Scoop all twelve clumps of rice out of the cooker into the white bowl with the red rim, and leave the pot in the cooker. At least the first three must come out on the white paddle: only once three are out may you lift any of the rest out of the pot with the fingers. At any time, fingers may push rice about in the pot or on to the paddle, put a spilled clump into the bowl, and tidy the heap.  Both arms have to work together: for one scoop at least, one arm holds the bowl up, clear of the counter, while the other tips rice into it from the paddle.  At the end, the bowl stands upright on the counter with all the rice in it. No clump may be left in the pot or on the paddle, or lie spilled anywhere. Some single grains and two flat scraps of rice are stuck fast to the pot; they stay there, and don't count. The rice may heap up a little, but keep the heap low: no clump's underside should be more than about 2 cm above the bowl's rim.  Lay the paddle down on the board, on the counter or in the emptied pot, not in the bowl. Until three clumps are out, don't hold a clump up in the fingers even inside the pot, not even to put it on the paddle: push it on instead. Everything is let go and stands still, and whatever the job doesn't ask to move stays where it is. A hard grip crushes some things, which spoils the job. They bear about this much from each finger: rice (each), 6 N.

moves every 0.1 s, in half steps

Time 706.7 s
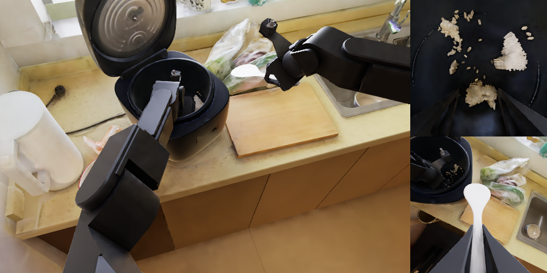C557 R539629374468584545572491569016e621574317 L479681383502596528600500493071e460614296

L500506500
L502504501
L500504500
hold
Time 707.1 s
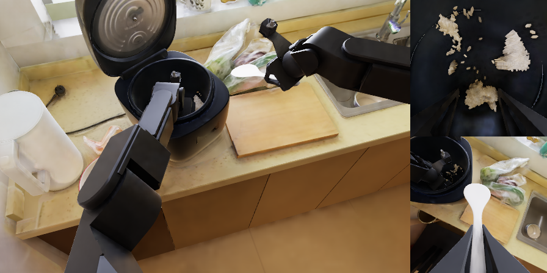C557 R539629374468584545572491569016e621574317 L479682383502596528600500493071e461614296

L502504501
L502504501
L501506498
L502504501
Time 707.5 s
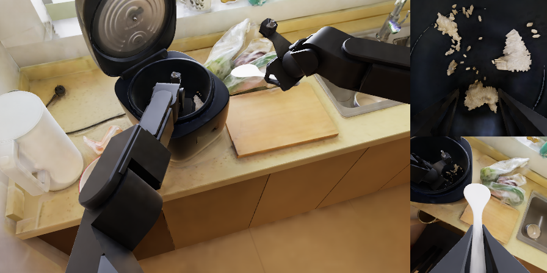C557 R539629374468584545572491569016e621574317 L479683383502596528600500493071e461614296

L502504501e507490504
hold
L493498502500502506500
L495496503
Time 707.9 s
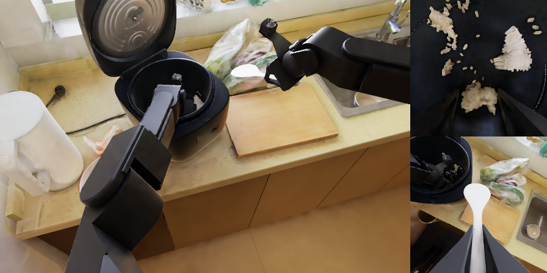C557 R539629374468584545572491569016e621574317 L480684382503596528600499493072e462614297

L500500500500500500500
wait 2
L499496502
L499496502500500500495
L499496502500500500495
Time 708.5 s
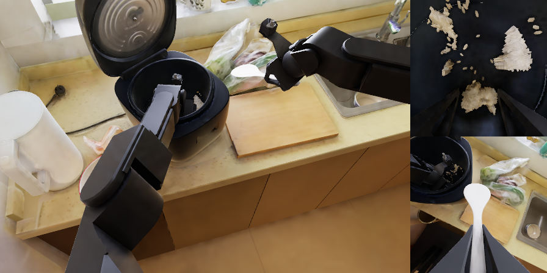C557 R539629374468584545572491569016e621574317 L480684382503596528600499493070e462614297

L500498500500500500495
hold
hold
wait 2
L500496500
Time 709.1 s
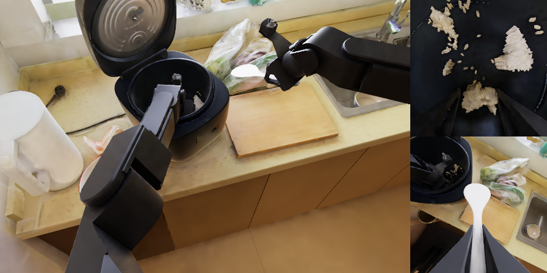C557 R539629374468584545572491569016e621574317 L480684382502596527600499493066e462614297

L500494500
L501496502
hold
L494500498
